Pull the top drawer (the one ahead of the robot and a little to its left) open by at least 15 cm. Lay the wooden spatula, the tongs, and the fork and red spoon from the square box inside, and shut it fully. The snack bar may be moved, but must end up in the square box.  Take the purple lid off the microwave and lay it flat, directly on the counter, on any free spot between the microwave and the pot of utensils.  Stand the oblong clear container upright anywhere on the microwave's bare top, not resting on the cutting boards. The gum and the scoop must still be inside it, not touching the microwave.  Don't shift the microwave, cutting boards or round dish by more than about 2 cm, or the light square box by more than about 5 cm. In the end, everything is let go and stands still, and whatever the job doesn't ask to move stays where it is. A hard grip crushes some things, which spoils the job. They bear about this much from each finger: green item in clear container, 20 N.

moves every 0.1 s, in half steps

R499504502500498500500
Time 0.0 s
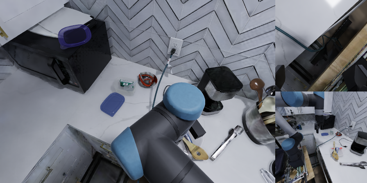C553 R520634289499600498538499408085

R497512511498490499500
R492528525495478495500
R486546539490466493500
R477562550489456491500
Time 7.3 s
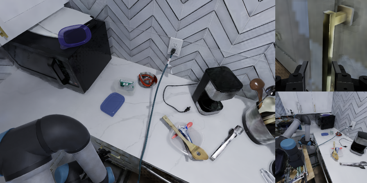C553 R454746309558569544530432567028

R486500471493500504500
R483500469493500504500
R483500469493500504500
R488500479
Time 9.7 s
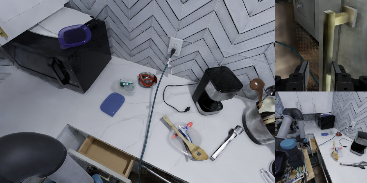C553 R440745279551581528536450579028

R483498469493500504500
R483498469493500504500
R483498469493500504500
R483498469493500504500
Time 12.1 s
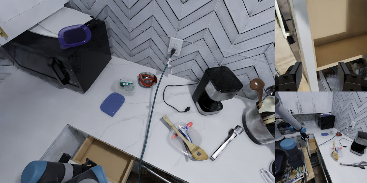C553 R449700277544589509547469583045

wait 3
R502498508
R507498525497504503500
R514494550493508506500
R526492578489512511500
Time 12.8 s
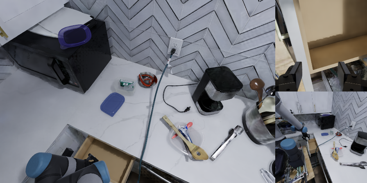C553 R450700283542591505550472582045

R543488600487514514500
R564484619486516518500
R589480633489518522500
R615476638491520525500
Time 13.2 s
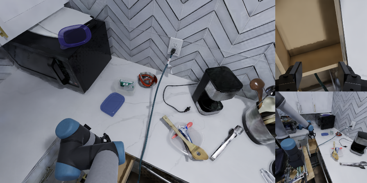C553 R463696305531595495561485578045

R644474636495520526500
R669470627497520526500
R689470613503518524500
R701468595505516524500
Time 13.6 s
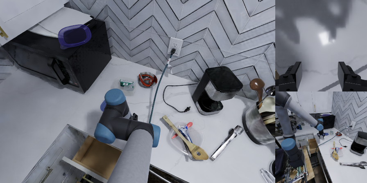C553 R494690327514599491572496569045

R707468573508516521500
R703468549509514518500
R687470529510512514500
R657476512510510512500
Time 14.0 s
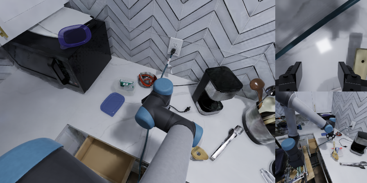C553 R529684336503600497578500563045

R621482503508508508500
R574490498505504505500
R533498499
R506502500
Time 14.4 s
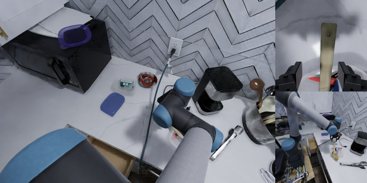C553 R542682336500600501579499561045

R500504500
hold
R500504500
R500504500
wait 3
R503512503498504501500
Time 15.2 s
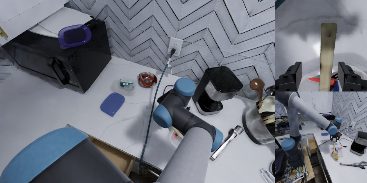C553 R542682336500600500579500561045

R507522504498508501500
R510530507500510500500
R510530507500510500500
R508522506500506500500
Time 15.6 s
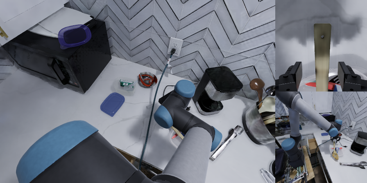C553 R544687338500600500583500556045

R504524501
R502526499
R502534499
R502534499
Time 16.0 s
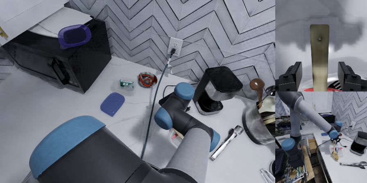C553 R545692338500600500583500556045

R500524500
R499518498
R499512498
R498510499
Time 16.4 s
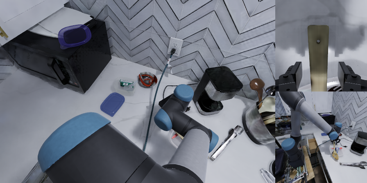C553 R545695338500600500583500556045

R497506497
R497504497500502500460
R497504497500502500460
R499502498500502500460
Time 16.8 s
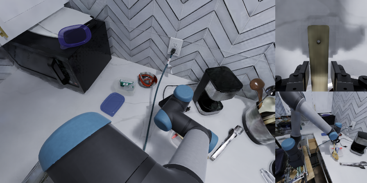C553 R545695338500600500584500555024

R499502498498500501472
R499502498500500500479
R500502500500500500479
R498502501500500500479
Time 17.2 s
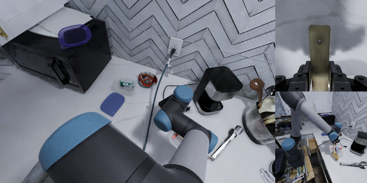C553 R545695338500600500583500555020

hold
hold
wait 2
R493458498
R486414496501496502490
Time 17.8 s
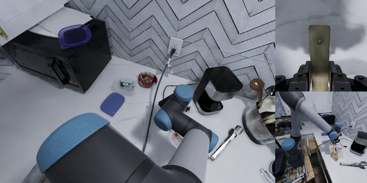C553 R544692338499600499583501555020

R456396490502490501490
R429410484502484499490
R440448488502488499490
R474474495502494499490
